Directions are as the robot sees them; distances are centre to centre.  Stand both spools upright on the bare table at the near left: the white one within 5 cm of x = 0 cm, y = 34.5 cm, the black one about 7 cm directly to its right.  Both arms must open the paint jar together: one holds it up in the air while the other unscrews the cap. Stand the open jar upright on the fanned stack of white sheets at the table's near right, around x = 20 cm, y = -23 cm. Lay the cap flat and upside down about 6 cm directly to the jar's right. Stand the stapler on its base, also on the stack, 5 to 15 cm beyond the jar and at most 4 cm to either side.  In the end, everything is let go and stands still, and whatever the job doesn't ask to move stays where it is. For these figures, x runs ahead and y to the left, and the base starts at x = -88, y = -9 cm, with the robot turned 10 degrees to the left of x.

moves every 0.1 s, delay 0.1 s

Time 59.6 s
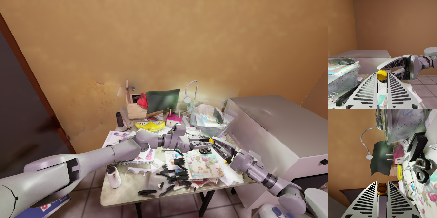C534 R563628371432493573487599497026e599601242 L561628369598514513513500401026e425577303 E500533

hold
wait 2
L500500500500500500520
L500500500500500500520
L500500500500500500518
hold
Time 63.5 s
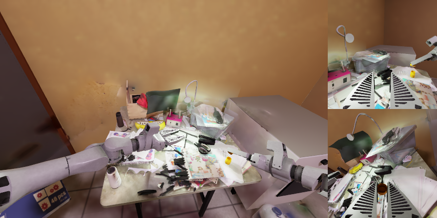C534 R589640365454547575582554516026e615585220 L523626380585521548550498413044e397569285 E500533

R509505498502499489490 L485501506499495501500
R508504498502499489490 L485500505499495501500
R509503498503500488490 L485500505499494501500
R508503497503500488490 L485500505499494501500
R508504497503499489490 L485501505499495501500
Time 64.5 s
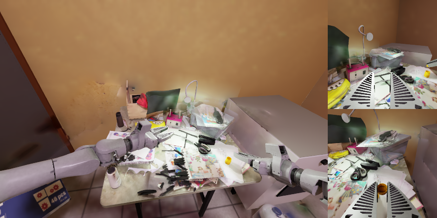C534 R599645363474556578596517520026e616581213 L509626386574525562565499424044e391565280 E500533

R504507498502499492490 L485500505499494501500
R504507498502499493490 L485500504499495501500
R503508498501499495490 L485500505499495501500
R502508499501500497490 L486500505499495501500e497500492
R503508499501500497490 L487500504499496501500e497500492
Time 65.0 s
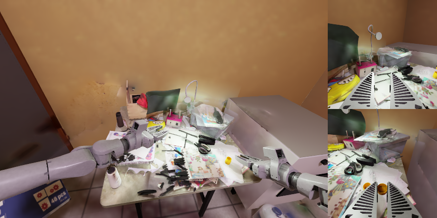C534 R601649362480558579598506521026e616580212 L502625390567527569572499430044e389563278 E500533

R503507500 L490505500498496501500
R503506500501500498490 L490503502498496501500
R502505501 L491500503499497501500
R502504501501500498490 L491500503500497501500
R502503501 L492500502500497501500
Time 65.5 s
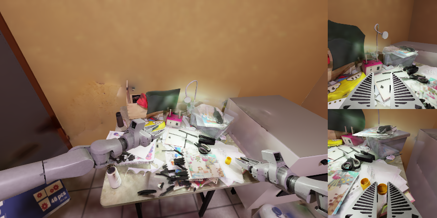C534 R602653361481558579598502521026e615581211 L497626391563529572576499435044e388563276 E500533

R501503501 L493500502499497500500
R502503501 L493499502
R502503501501500498490 L494500502500498501500
R501502501 L494500502
R500502501 L495500501500498500500
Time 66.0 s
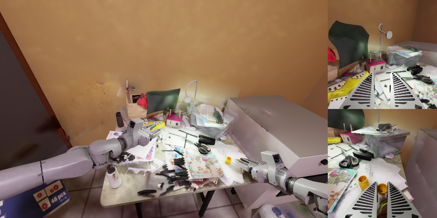C534 R603655361483558580598500521026e615581211 L494626393559530575578499438044e388562276 E500533

L495499501
R500501501 L496498501499499500500
R501501501 L497497502
R501502501 L497498502500498501500
L496499502
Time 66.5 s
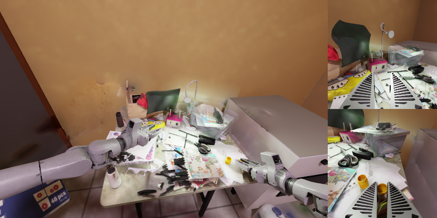C534 R604656361483558580598500521026e615581212 L492626393558530576580499440044e387562275 E500533

R499501500 L497499501
L497500501
R499501500 L497499501e500503496
R499501501 L496499502500499500500e500503496
R499501501 L498505498
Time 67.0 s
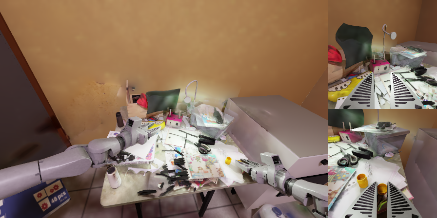C534 R604657361483558580598500521026e615582212 L491625394556530577581500441044e387562275 E500533

R499501501 L498503499499499500500
R499501500 L497501500
R500501500 L497501501500498501500
L497500501
hold
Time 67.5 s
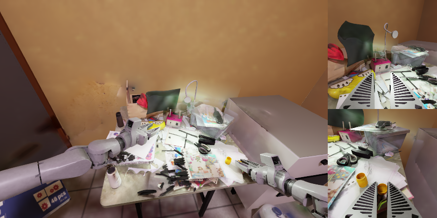C534 R604658361483558580598500521026e614582212 L489626394555531578582500443044e387562274 E500533

hold
hold
hold
hold
R499500500500500500515 L499500500500500500540
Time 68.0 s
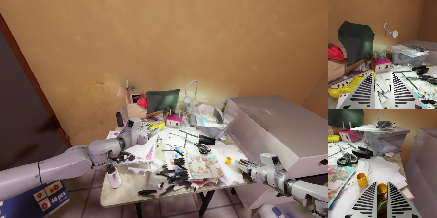C534 R604658361483558580598500521026e614582212 L490626394555531578582500443044e387562274 E500533

R499500500500500500515 L500500500500500500540
R500500500500500500511 L500499500500500500540
L500499500500500500540
L500500500500500500529
L500500500500500500512
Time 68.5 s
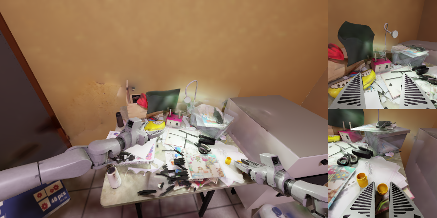C534 R604658361483558580598500521039e614582212 L489626394555531578582500443113e387562274 E500533

hold
hold
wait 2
R500496500 L494500502499498500500
R500491499 L488500504499496500500
R500489498 L486500505499495500500
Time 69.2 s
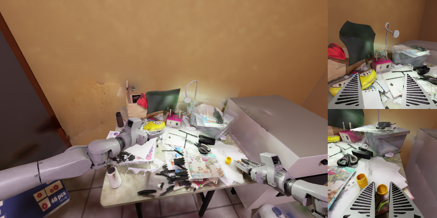C534 R604657362483557580598499521039e614582212 L488626395553531579583500444119e387562274 E500533

R499492496 L487502504499495500500
R500491496 L487501504499495500500
R500491497 L486501504499495499500
R499492497 L486501504499495500500
R498491497 L486501505499495500500
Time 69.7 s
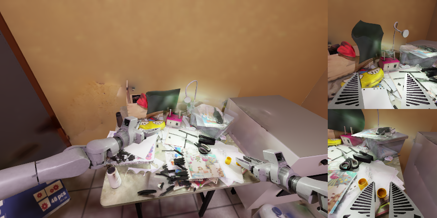C534 R604651361483557580598499521039e615580210 L481626398546533583588499452119e387561273 E500533

R498491497 L487500505499495500500
R498491497 L486501504499495500500e500505495
R496493499499501500500 L488501503499495500500e500505495
R495494500499502500500 L491507500498496499500
R492495502499502501500 L491504502499496499500
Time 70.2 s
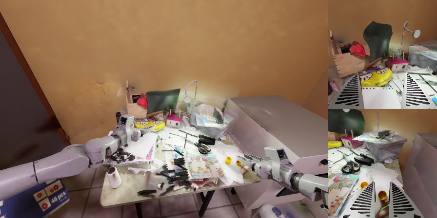C534 R603647361484558580598499520039e616579210 L474626401538534586592499460119e386562272 E500533

R491495504500503501500 L487502504499495500500
R490498505500503500500 L486500505499495500500
R489499505500503500500 L487500505499495500500
R489499505500503501500 L487501505499495499500
R488499505500503501500 L487500505499495499500
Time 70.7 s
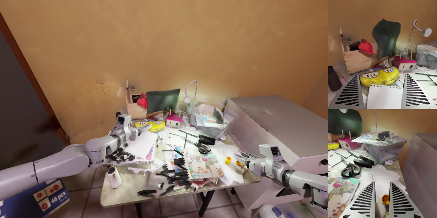C534 R600646363489558581599499515039e615581211 L467627403530535589595499468119e386562272 E500533

R489499506 L486500505499494500500
R489498506499502501500 L486501505499495500500
R490499506499503500500 L488501505499495500500
R489499506500503500500 L486500505500495500500e502506498
R489498506500503501500 L487500505500495499500e502506497
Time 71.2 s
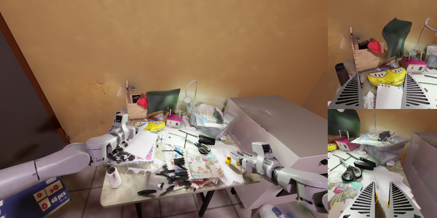C534 R595646366493558581600499510039e613585215 L460627406522536591597499477119e387563272 E500533

R489498506500503501500 L487505503498495500500
R489499506500503500500 L487504504498495500500
R489499505500503500500 L486500506499495500500
R489498506500502501500 L486501505499495500500
R489498506500502501500 L486500505500495500500
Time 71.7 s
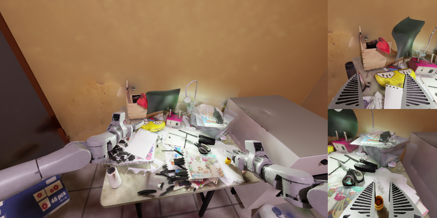C534 R591647369497559581600499504039e610589218 L453628409514538592599499486119e387565272 E500533

R489499506500503501500 L486500505499494500500
R488499506500503501500 L486500506499494499500
R489498506500503500500 L487500506500495499500
R489498506500503500500 L487501505499495500500
R489498506500503501500 L486499506499495500500
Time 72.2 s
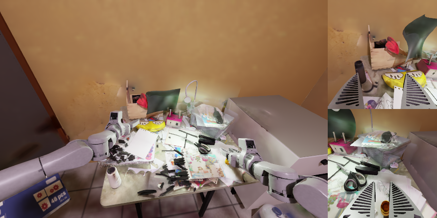C534 R586647372502559581600499499039e607593222 L446628411505539592600499495119e388566273 E500533

R489499506 L486499506500495500500
R489499505499502501500 L486500506499495499500
R490499505499503500500 L487500506499495499500
R489499506500503500500 L487500506500495500500e505509501
R489498506500503501500 L487502505499495500500e505510500
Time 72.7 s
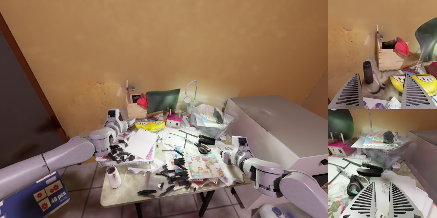C534 R582647375505559580600499494039e602598227 L439628415497540592600499504119e390567274 E500533

R491498507500503500500 L488506503498495500500
R490500506500503500500 L487504504499495500500
R491500506500503500500 L487501506499495499500
R492500506500503500500 L487501506499495499500
R491500506500503500500 L488502507500495500500
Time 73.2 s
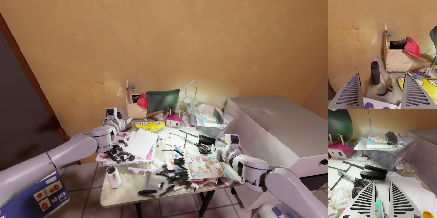C534 R577647378510559580599500488039e595602232 L432629417488542590599499513119e392570275 E500533

R491500506499503500500 L490505508500496500500
R492500505e478510507 L491505508500497500500
R492500505500502501500e477509505 L491503507500497500500
R493501503 L494502506e506509501
R494501503500502500500 L497504506e507510501
